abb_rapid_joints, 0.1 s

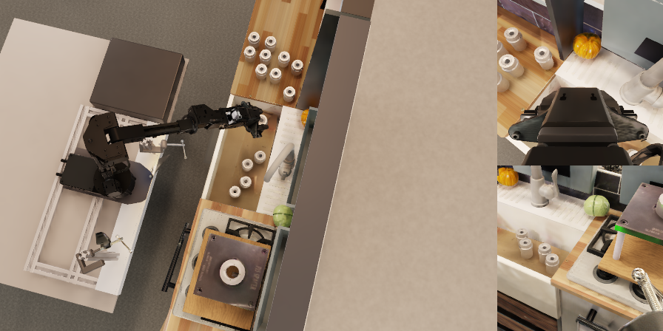R joints 34 11 19 3 22 -1, 340 239 122, 53 36 -77, 55 -84 -1, 34. Camera 399 -114 1241, -5 20 -98, 97 24 0
MoveAbsJ [33.9,10.8,18.9,2.8,21.7,-0.5], vmax, fine, tool0;
g_MoveTo 33.9;

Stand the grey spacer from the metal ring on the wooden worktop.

MoveAbsJ [41.1,20.9,8.2,6.6,21.5,-5.1], vmax, fine, tool0;
g_MoveTo 0.0;
